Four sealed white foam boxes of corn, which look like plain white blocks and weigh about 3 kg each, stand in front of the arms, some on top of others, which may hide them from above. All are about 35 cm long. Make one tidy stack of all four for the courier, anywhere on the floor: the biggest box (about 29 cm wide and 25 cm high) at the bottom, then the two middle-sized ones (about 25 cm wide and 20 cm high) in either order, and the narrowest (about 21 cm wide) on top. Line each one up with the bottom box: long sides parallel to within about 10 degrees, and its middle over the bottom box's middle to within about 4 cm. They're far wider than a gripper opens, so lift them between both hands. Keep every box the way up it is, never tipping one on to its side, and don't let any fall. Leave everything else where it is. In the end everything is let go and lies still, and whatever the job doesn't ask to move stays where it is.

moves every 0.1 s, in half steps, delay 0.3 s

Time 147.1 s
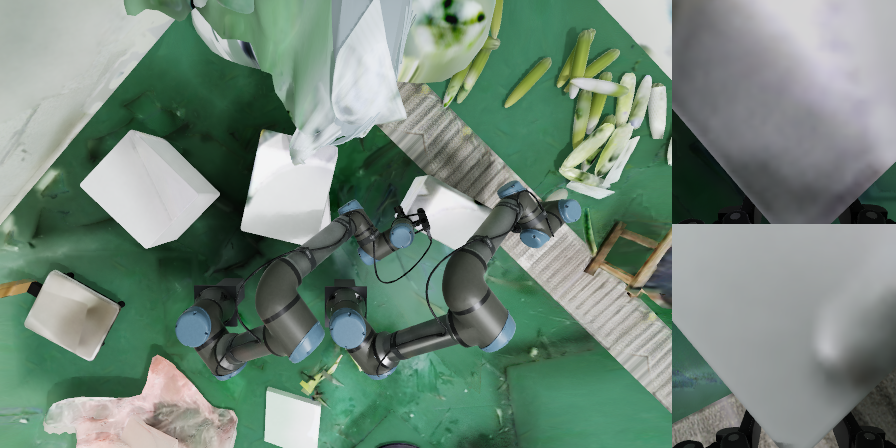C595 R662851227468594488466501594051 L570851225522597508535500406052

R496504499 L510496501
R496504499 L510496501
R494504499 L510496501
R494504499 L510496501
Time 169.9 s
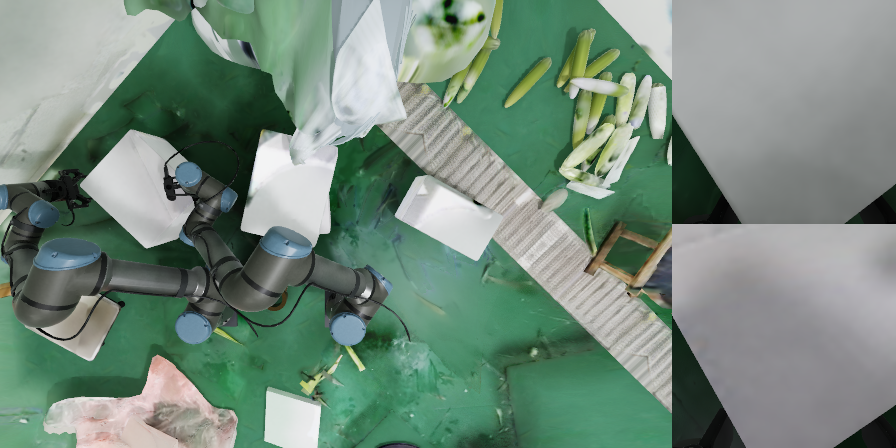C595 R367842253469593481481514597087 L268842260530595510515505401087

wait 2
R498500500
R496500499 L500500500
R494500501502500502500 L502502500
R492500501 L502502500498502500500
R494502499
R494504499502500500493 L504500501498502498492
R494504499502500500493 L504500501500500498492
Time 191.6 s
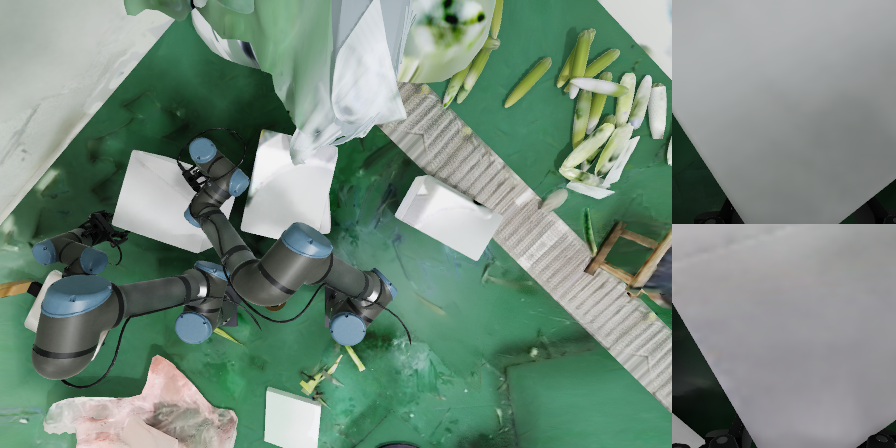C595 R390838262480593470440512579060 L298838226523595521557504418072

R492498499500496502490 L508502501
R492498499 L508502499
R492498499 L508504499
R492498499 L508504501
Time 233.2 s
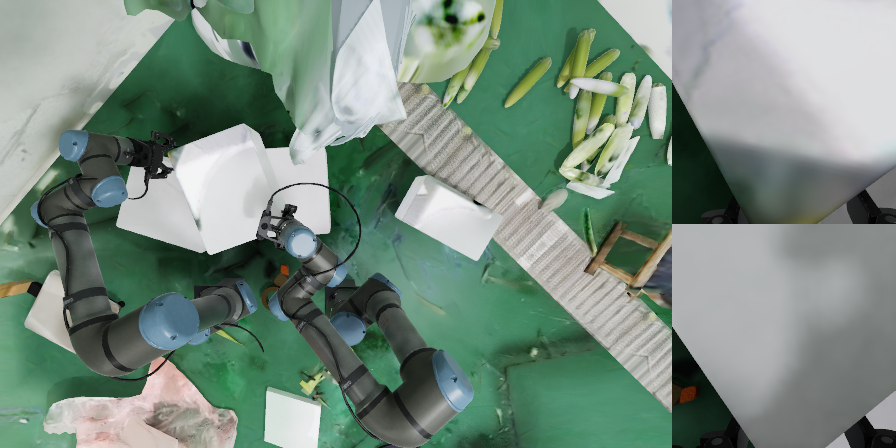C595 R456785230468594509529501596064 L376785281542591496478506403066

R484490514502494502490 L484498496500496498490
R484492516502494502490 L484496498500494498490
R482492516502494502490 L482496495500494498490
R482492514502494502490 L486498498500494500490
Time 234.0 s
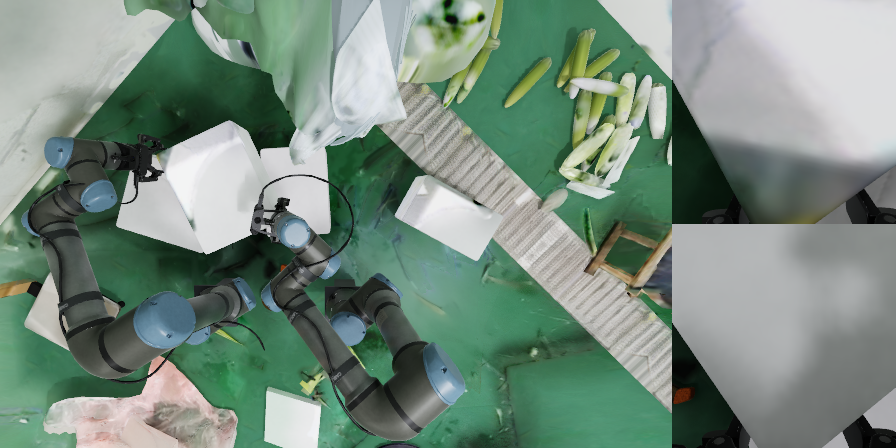C595 R452785235468594506522501598063 L368785280542591499485506401065

R486492510501496504490 L492498497
R486490512501496504490 L492498497500496498490
R486490512501496504490 L494498499
R486490512502496502490 L494498499500496500490
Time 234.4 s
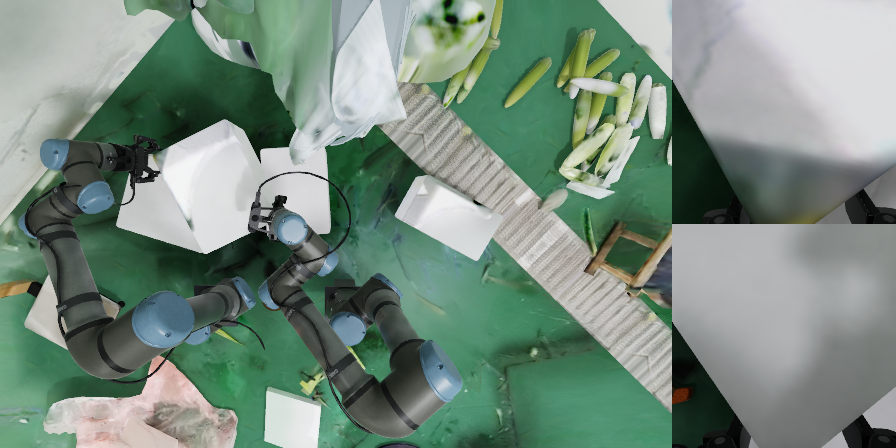C595 R451785236468595505520501598062 L365785279542591500487506401065

R486490510 L496498497
R487490508 L496498497
R487490508 L496498497500498498490
R487490508502498502490 L496498497
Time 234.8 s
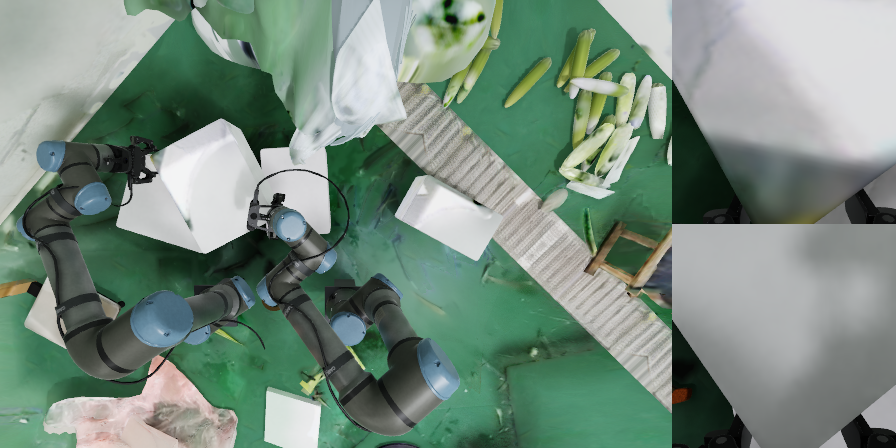C595 R450785237468594505518501598061 L363785279541591501489506401064

R487490508 L498498498
R489492508502496502490 L500498498500498498490
R489492508 L500498498
R489490508 L500498500
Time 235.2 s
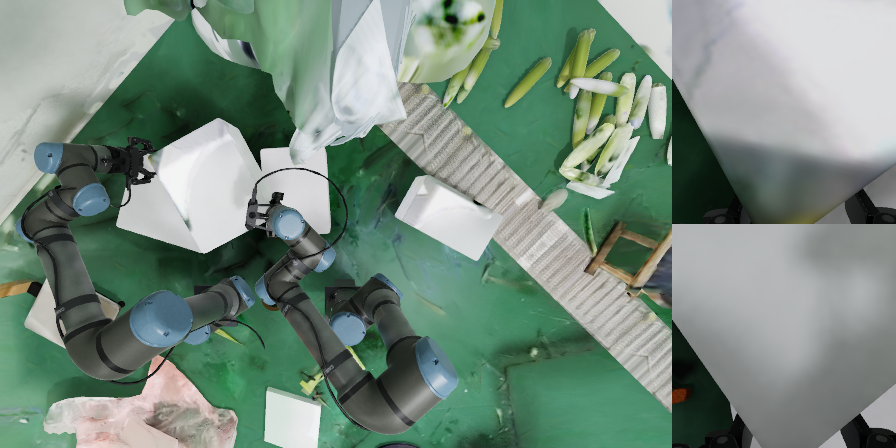C595 R449785238468595504517501599061 L362785278542591501490506401064

R489490507 L502498500
R489490507 L500498500
R487490506501498504490 L500498498498498498490
R487490506 L498498498
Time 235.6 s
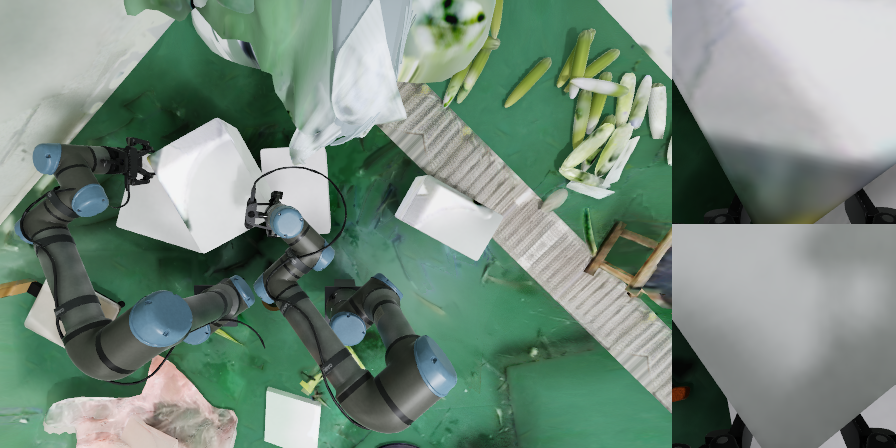C595 R449785238468595504516501599060 L361785278542591502491506401064

R487490508 L498498500
R487490508503496505490 L500500500
R489490508 L500500500500498500490
R489490508 L500502498
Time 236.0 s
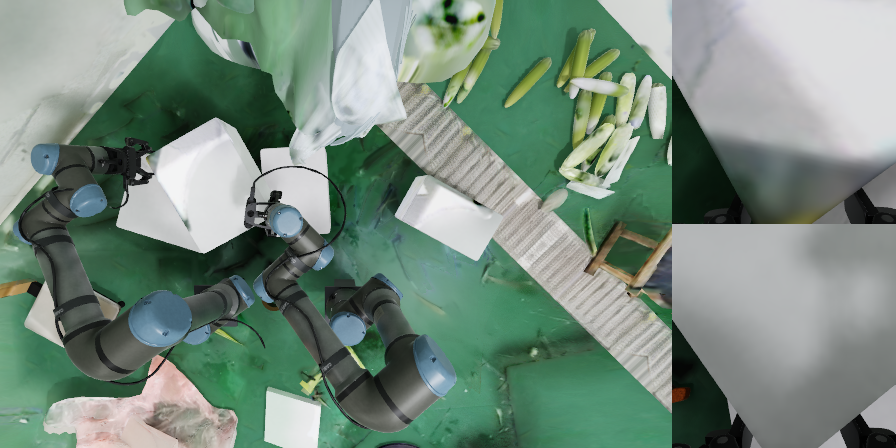C595 R448785239467595503515502599060 L360785278542591502492506400064

R489492507
R489490507
R491490505 L504498499
R491490505 L504498499
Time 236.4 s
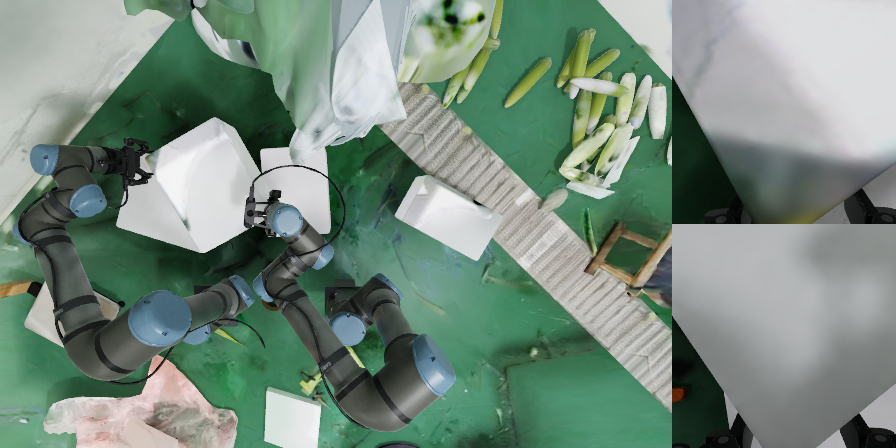C595 R448785239467594504514501599060 L360785278542591502493506400064

R491490505 L504498499
R491490505 L504498499
R491490505 L504498499
R491490505 L504498499
R491490505 L504498499
R491490505 L504498499
R491490505 L504498499
R491490505 L504498499
R491490505 L504498499
R489490507 L502498498
R487490508502498502490 L498498498500498498490
R484490512 L494498497
R482490514502494502490 L490498497500496498490
R482490516502494502490 L488498496500494498490
R477488517501492504490 L485498494500494498490
R475490519501492504490 L481498493500492498490
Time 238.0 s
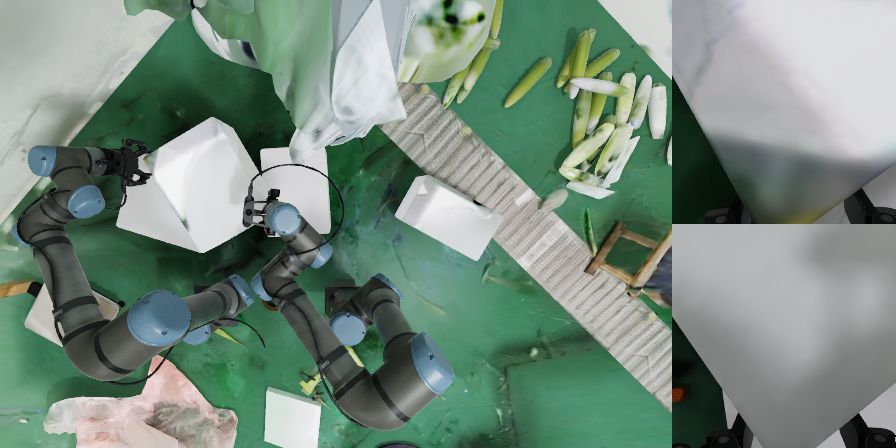C595 R447785240467594503513501599059 L358785277542591503494506400063

R473490522501490504490 L477498493500492500490
R473490522502490502490 L475498490500490500490
R473490522502490502490 L475498490500490500490
R471490520502490502490 L473498488500492498490
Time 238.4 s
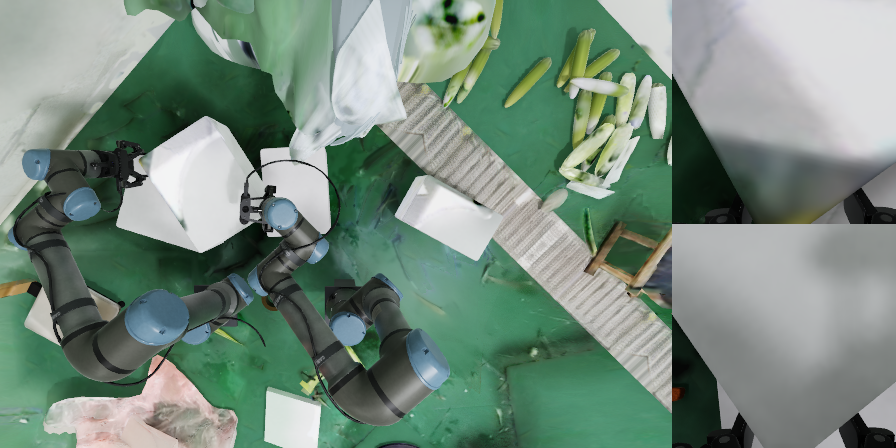C595 R444785243467594502508501600059 L354785276542591505499506400063

R471490520501490504490 L473498490500492498490
R471490520501490504490 L475498490500492498490
R471492520501490504490 L475498490500490498490
R471492520502490502490 L475496488500490498490
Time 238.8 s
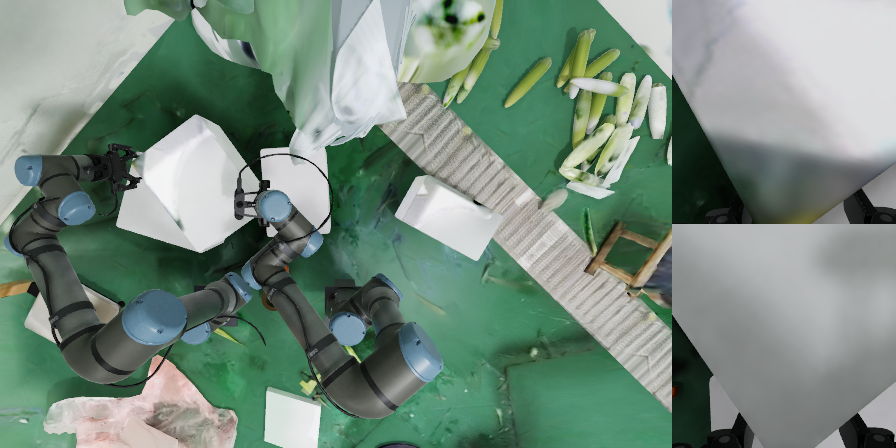C595 R440784246467594500502501600059 L348785274541591507504506400062

R471492518502490502490 L475498488500490498490
R471492518500490502490 L476498486500490500490
R471492516500490502490 L476498486500490500490
R471492516500490502490 L474496486500492500490
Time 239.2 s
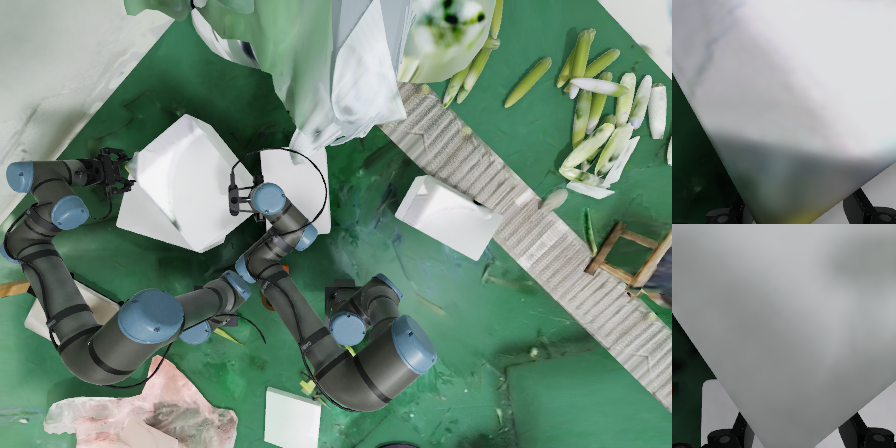C595 R437784249467594498497501600059 L343785272541591509510506401062

R471492516502490502490 L476498486500492498490
R469494516501490504490 L476498484500492498490
R470492514501490504490 L476498484502490500490
R470492514501490504490 L476496484502490500490
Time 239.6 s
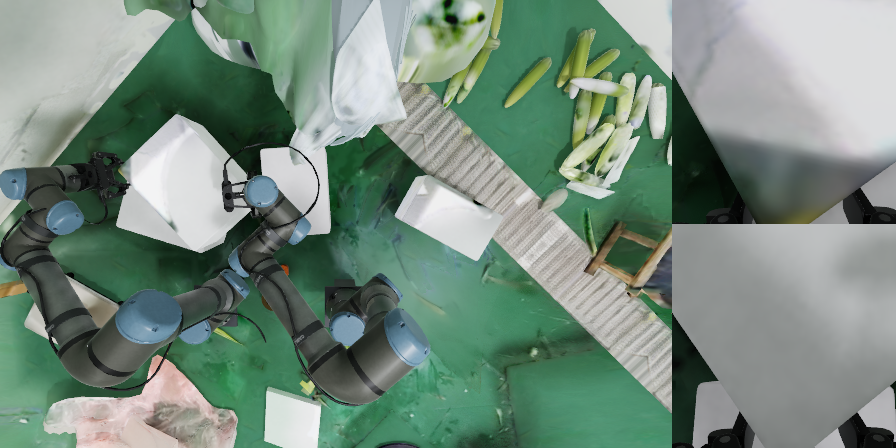C595 R433784252467594496491501600058 L338785269540591511516505401061

R470490514502490502490 L476496484502490500490
R470492512500490502490 L476496484500492498490
R470492510500490502490 L476496482500492498490
R470494510500490502490 L476496482500492498490
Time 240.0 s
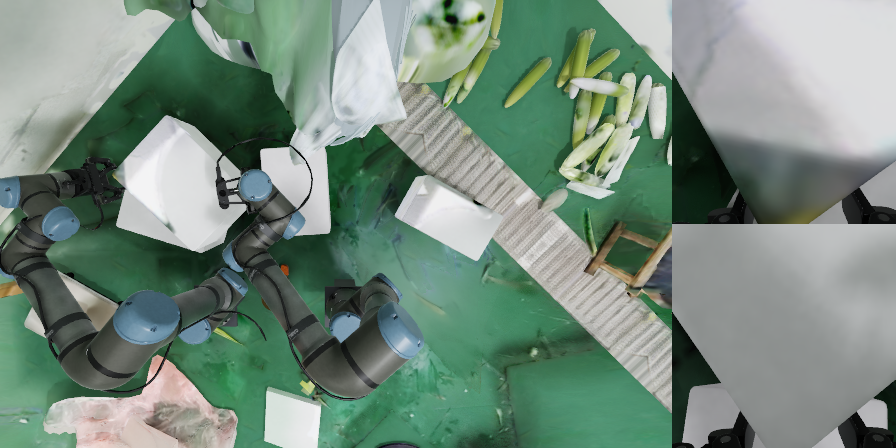C595 R429784254467594494485501599058 L333785266539591514522506403061

R470492510502492502490 L476496482500490500490
R479494507502494502490 L487498490500494500490
R481492505502494502490 L487498490500494500490
R479492507502494502490 L487498490502496500490
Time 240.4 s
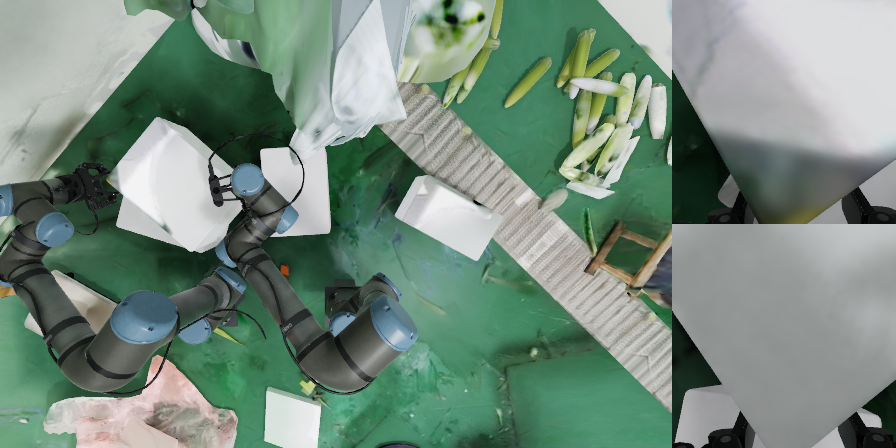C595 R425784256468594492480502598058 L328784263539591516527506404060

R477492507500494502490 L486496488502494500490
R479494505500494502490 L487496490
R481492505499494504490 L489496490500496498490
R479492505501494504490 L490498488500494498490
